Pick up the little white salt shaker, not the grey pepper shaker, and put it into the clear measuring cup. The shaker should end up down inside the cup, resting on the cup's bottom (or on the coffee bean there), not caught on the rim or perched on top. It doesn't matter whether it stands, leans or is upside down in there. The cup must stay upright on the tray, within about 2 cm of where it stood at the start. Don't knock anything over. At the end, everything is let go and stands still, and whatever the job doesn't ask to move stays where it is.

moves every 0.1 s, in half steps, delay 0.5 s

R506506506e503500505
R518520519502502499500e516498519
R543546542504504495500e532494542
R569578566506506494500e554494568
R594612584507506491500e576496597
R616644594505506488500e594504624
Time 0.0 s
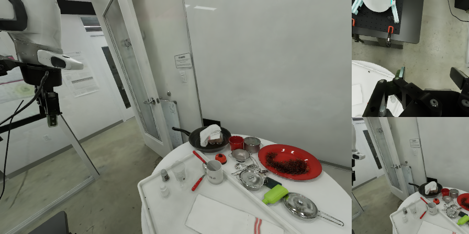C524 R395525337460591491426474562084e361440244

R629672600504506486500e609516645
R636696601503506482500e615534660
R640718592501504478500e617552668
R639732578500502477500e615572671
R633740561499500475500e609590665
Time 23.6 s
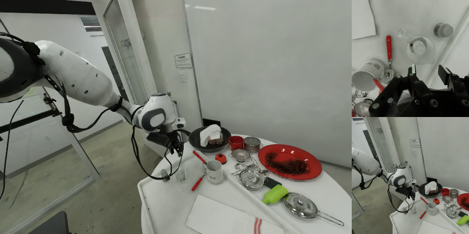C524 R474617389501600504424498565049e410487313

R486486469491498501500
R487484470491498501500
R488484475491498501500
R490486483493500500500
R494492490
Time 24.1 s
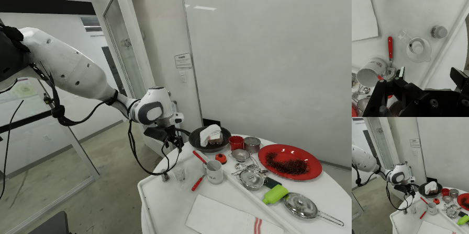C524 R473612388500600504424497565084e408482311

R498498497
hold
R503506501
R504504502
R503504505
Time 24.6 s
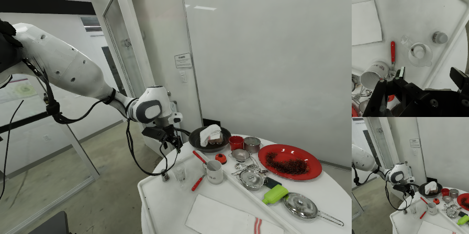C524 R472610385499600500423499564083e407480311

R503504505
R503504505
R503504505
R503504505
R503504505
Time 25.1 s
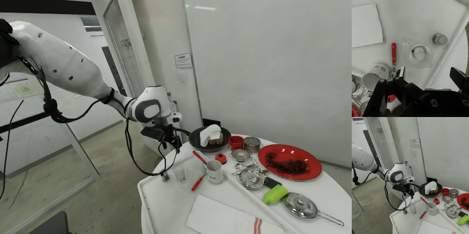C524 R471609384500600499424500565083e406479310

R503504505
R503504505
R503504505
R503504505
R503502505
R502502503
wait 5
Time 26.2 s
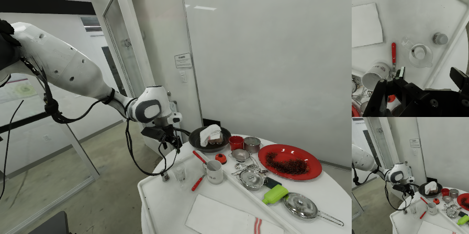C524 R471610384500600499424500565083e406479311

hold
hold
hold
hold
hold
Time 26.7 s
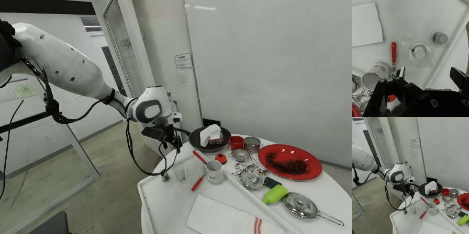C524 R472610384500600499424500565083e406480311

hold
hold
hold
hold
hold
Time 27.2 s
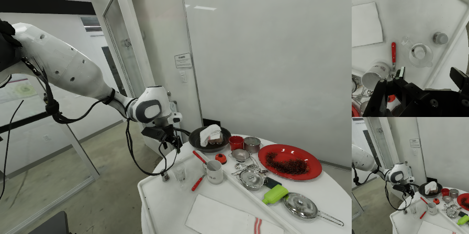C524 R472610384500600499424500565083e406480311

done
